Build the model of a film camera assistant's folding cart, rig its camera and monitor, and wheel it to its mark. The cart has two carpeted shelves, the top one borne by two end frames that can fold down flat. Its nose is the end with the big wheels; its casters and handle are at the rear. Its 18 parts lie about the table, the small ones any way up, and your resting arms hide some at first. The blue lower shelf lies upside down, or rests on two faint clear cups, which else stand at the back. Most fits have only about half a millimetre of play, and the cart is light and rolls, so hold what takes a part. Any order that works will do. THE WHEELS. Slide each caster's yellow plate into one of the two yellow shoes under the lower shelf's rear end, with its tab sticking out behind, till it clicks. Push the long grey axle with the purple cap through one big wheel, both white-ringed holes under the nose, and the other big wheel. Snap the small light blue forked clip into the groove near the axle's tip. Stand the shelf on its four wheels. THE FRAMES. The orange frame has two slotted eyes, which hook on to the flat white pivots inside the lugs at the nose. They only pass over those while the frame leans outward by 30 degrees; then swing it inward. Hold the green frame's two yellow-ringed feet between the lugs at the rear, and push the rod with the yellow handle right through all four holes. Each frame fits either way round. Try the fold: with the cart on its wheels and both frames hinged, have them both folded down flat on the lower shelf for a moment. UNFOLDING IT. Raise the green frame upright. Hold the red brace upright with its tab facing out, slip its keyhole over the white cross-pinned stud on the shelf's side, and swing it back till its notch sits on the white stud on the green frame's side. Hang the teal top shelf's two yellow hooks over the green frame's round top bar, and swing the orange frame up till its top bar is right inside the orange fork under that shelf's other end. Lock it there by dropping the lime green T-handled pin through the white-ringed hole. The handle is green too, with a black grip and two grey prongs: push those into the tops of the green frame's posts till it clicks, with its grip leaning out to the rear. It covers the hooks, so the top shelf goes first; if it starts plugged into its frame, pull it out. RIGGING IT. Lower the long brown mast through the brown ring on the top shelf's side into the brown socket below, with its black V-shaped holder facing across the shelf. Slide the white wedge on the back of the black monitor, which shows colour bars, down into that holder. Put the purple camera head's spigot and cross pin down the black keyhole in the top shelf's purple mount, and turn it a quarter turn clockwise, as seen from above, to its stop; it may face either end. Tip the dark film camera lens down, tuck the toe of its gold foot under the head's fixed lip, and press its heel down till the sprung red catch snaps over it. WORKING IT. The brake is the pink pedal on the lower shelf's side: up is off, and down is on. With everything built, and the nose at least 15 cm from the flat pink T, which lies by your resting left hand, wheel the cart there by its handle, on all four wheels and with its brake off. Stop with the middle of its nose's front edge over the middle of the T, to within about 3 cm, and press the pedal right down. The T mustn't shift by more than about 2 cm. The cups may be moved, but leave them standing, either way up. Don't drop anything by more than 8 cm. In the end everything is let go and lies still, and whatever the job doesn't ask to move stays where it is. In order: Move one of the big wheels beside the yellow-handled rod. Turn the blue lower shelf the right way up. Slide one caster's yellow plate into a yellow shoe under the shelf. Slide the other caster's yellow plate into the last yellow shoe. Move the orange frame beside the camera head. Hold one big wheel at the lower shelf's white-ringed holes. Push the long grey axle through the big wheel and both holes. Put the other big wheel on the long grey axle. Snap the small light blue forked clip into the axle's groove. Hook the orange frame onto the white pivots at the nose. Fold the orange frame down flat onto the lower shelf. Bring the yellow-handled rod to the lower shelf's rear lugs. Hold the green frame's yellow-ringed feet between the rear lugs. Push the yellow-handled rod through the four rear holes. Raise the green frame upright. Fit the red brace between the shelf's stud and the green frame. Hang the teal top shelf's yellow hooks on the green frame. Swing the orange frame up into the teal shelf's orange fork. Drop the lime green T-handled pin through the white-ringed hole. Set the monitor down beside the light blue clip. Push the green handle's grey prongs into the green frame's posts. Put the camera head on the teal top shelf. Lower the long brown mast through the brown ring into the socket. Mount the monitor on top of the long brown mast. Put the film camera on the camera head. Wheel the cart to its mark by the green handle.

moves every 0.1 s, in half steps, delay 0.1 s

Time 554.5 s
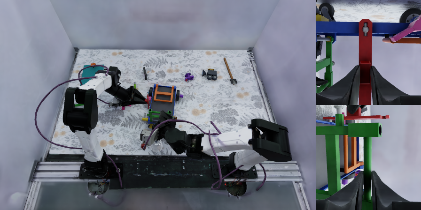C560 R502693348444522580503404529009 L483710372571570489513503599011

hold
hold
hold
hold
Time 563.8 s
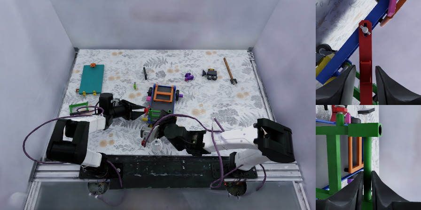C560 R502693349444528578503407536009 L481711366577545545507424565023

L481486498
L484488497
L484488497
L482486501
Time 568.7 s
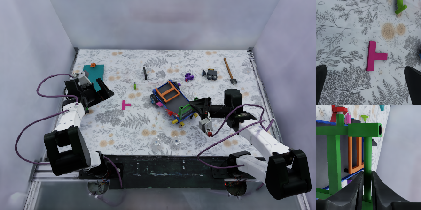C560 R535693358406528520479407529009 L432705384524561576588454509091

L448512519523496562500
L445510522523496562500
L429518528523496562500
L416524533522496560500
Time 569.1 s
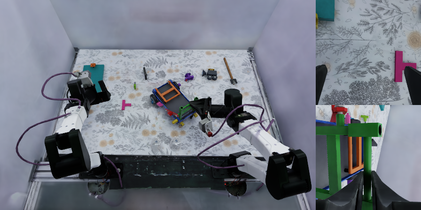C560 R534693358406528520479407529009 L426707386508557582598479505091

L426522529519496547500
L426532529512494533500
L430532526508494521500
L433532523507494514500
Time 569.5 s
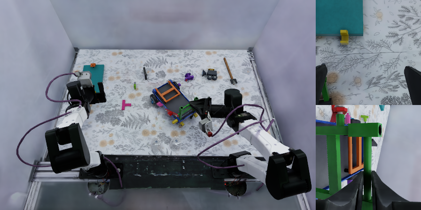C560 R534693358406528520479407529009 L417710390499553585600496504091

L446530520504498511500
L461520520508500508500
L475508518508502506500
L479504519508502506500
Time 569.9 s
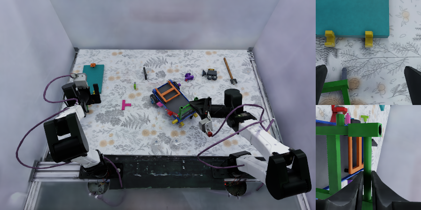C560 R534693358406528520479407530009 L410716391496553585600498506091

L481502518507502505500
L479504517505500504500
L479504517
L478502516506500502500
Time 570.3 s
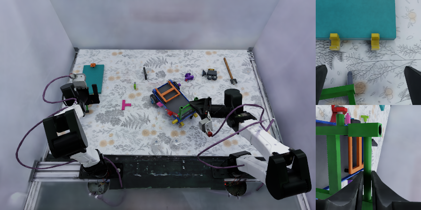C560 R534693358406528520479407530009 L408717392496553585600499505091

L478502516506500502500
L483500514506500502500
L488498512506500502500
L493496510506500502500
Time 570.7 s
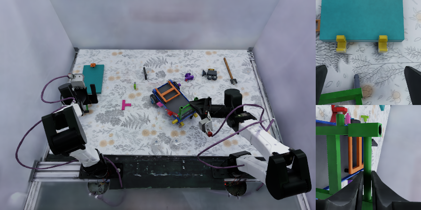C560 R534693358406528520479407530009 L406718393496553585600499505091

L493496510506498502500
L493496510
L494498508
L495500507
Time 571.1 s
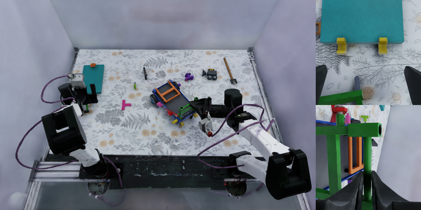C560 R534693358406528520479407530009 L406717394496551586600500504091

L496500505
hold
hold
hold
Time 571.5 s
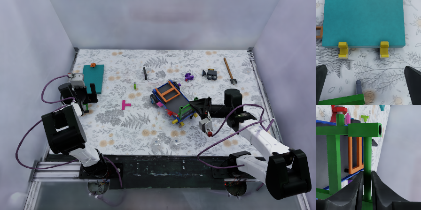C560 R534693358406528520479407530009 L405717395496550587600500505091

L499504497
L501504498
L502502496
L503504497
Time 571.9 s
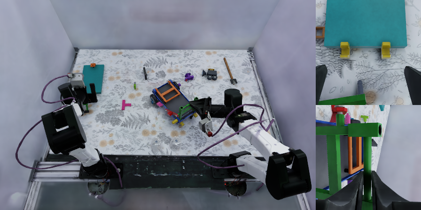C560 R534693358406528520479407530009 L405717395495550586600501505091

L503502497
L503502497
R500500500500500500516 L503502497
R500500500500500500516 L503502497
R500502500501500498514 L503502497
R504508506500504496500 L503502497
